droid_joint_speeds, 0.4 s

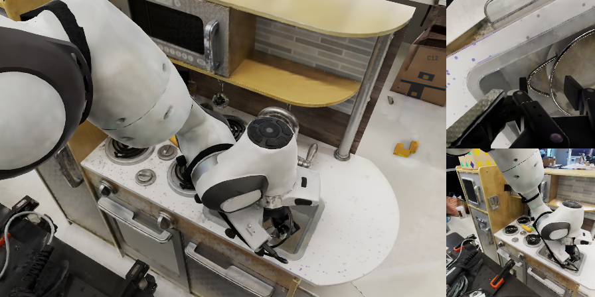R joints -8 65 -11 -90 28 162 -15, 635 -238 82, 13 -6 -99, 40 92 0, 45. Camera 220 -361 832, 56 34 -76, 52 -85 0

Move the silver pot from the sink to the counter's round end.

[-0.01, 0.09, 0.01, 0.08, 0.01, 0.01, 0.00, 0.48]
